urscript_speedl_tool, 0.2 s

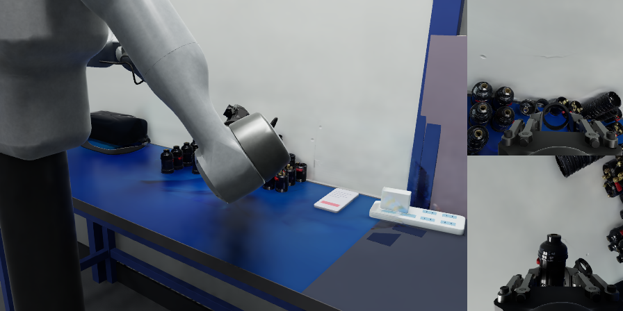R -3 273 1230, -6 -7 100, -45 89 3, 35. L -70 308 1334, 67 70 26, 69 -45 -57, 39. Camera 475, 0 31 95, 100 0 0

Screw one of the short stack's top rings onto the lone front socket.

speedl(in_tool([-0.061, 0.034, 0.066, -0.01, 0.19, 0.02]), a=5) # right
rq_move(197) # right
speedl(in_tool([-0.006, 0.033, -0.132, 0.03, 0.30, -1.66]), a=5) # left
rq_move(179) # left
